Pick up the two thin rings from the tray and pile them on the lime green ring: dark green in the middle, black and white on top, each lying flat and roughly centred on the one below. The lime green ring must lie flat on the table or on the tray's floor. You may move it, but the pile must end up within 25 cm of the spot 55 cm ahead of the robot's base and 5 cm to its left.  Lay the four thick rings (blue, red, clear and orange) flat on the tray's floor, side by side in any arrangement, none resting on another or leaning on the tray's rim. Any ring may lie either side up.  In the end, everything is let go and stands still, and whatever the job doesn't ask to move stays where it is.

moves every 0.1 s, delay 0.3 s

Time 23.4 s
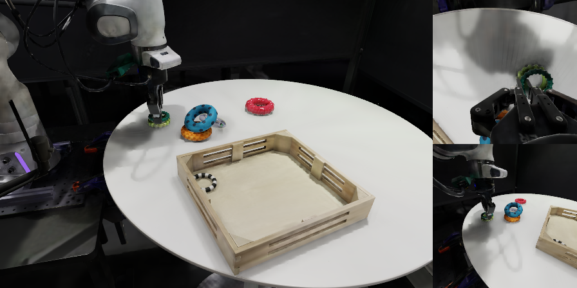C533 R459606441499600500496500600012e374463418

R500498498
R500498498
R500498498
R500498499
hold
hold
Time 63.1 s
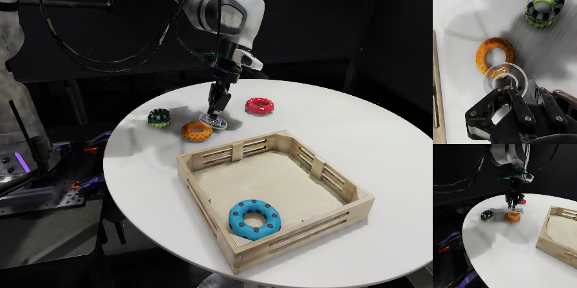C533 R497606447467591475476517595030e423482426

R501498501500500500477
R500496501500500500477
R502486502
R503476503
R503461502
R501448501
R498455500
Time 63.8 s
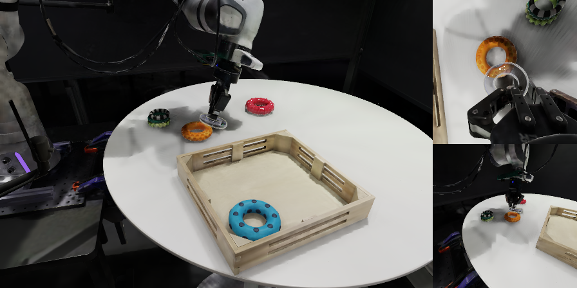C533 R498606447469591475476518595023e423482426

R497467501
R495481501501500503490
R494490501502500504490
R494493501502500504490
R495493502502500504490
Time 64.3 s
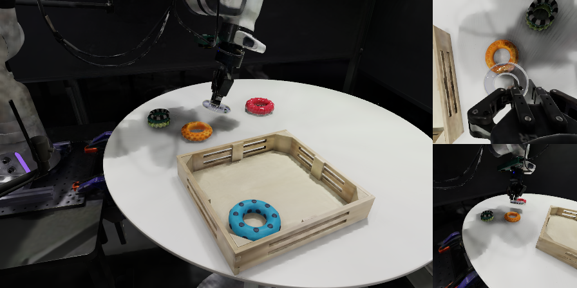C533 R500595447471592473477520595023e419479425

R496493502502500503490
R498494503502500502490
R499496502
R500498501
hold
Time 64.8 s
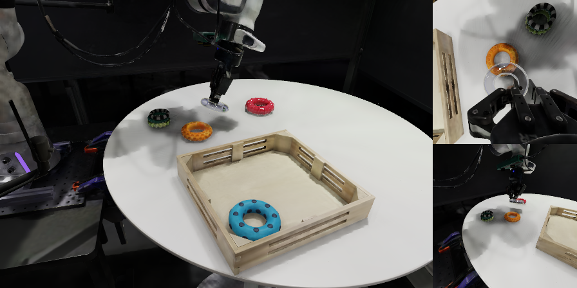C533 R499594447469591474476519595023e419479425

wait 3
R500496499
R501492497500501499490
R507486488501501498490
R513482480502502498490
R519483469503502497490
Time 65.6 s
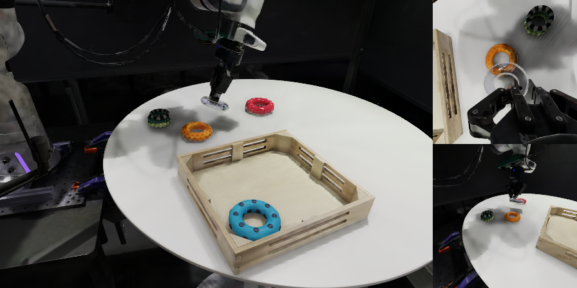C533 R499593447468591475476518595023e418478425

R524487463503503497490
R526493459503503497490
R528497459503503496490
R529501460503502496490
R532504462503502495490
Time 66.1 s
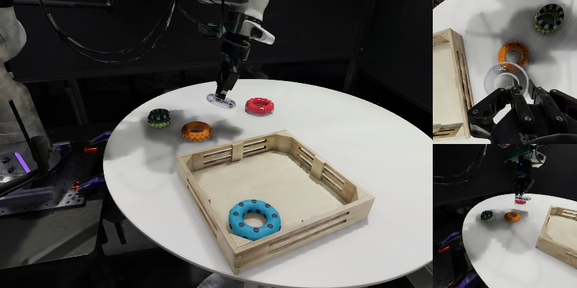C533 R504587438470593478479516596023e417477422

R534507463504502495490
R536510463504502495490
R537511463504502495490
R538512462503502495490
R538512462503502495490
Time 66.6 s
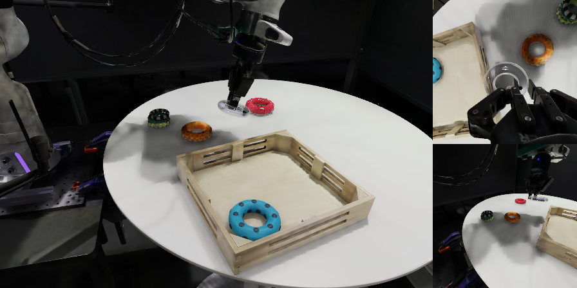C533 R512585422473595482483513598023e419478417

R538512462503502494490
R539511462503502494490
R539511461503502494490
R539511461503502495490
R540511461503502495490
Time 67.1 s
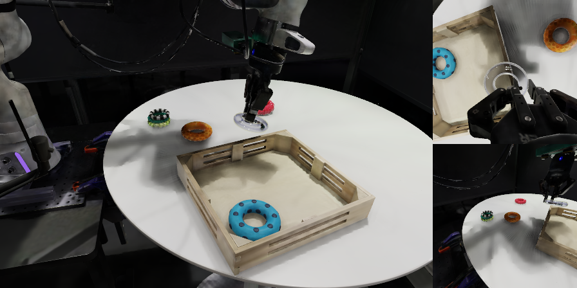C533 R522586407477596487487510599023e423482412

R540512460503502495490
R540513460503502495490
R539515460503502495490
R539517460503502495490
R538521461502501495490
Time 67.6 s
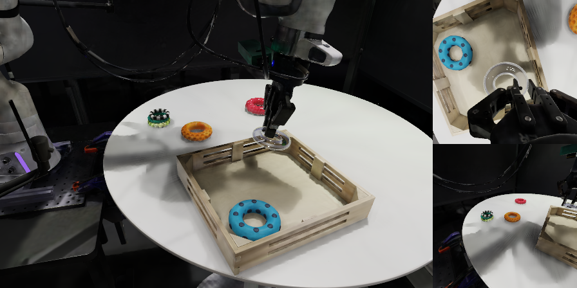C533 R532587392481598492490506599023e429488406

R537524462502501496490
R534530467502501496490
R531532473502502496490
R526531479501501497490
R521529486500501497490
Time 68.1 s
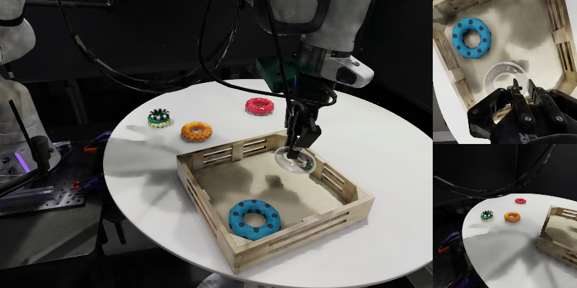C533 R542590377486599497493502600023e435497400

R518526491499500497490
R515524495499500497490
R514521496499500497490
R512518496499500497490
R511517496499500497490
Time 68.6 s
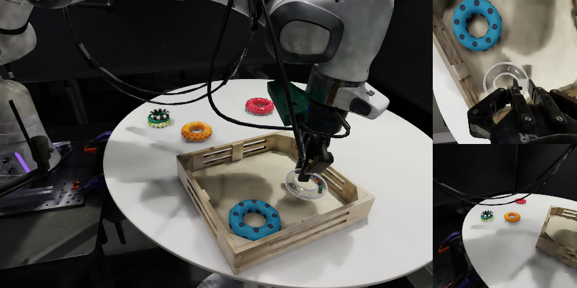C533 R547599370488599501496499600023e440506396

R510517497
R509517497
R508518498
R508515498
R508513498
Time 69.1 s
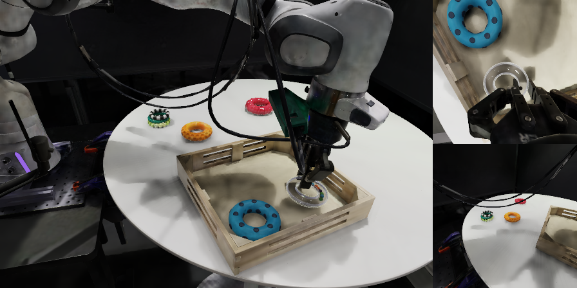C533 R548603370489599502496498600023e441508395

R507510498
R507509498
R507509498
R507509498
R506508498
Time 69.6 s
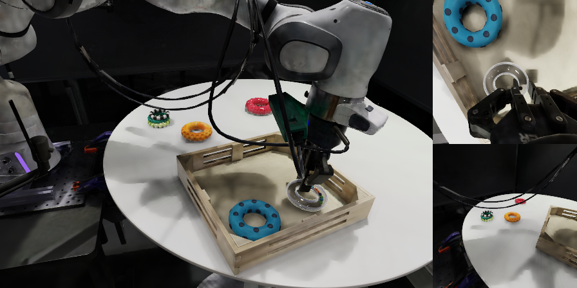C533 R548605370489599502496498600023e441509395

R504506499
R503503500
R502500501
hold
hold
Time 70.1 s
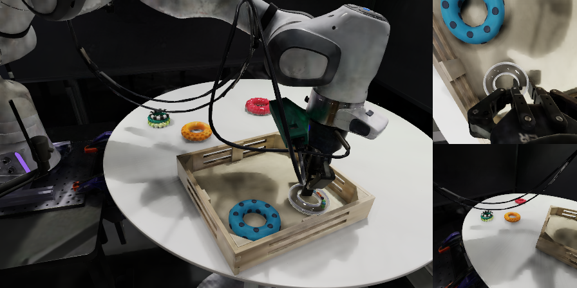C533 R550607369491600501496499600023e442510395

hold
hold
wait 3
R499500500500500500514
R499500500500500500507
R499500500500500500515
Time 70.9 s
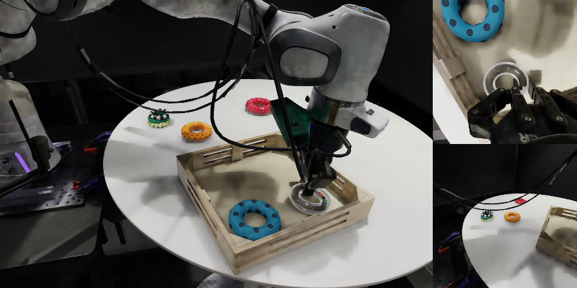C533 R550607369491600500496500600023e442510396

R499500500500500500508
R500498500500500500506
R500496500
R501485500
R501475500
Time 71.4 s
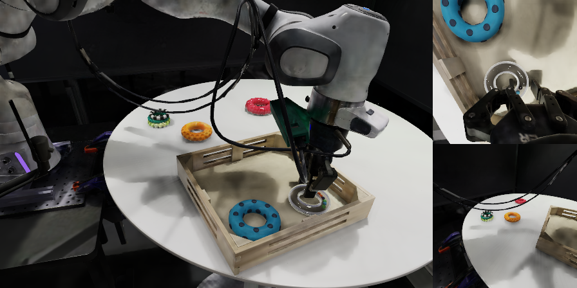C533 R550607369491600500496500600038e442510396

R496464505
R489457510
R476459520
R466465528501500501500
R454476535
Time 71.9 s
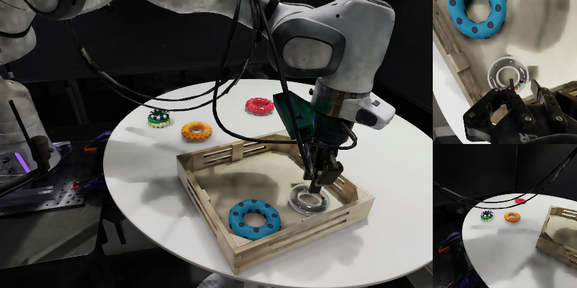C533 R552602369493600499496500600038e441509396

R448483538
R444489539500501500500
R442493539
R441495538
R440496538499502499500
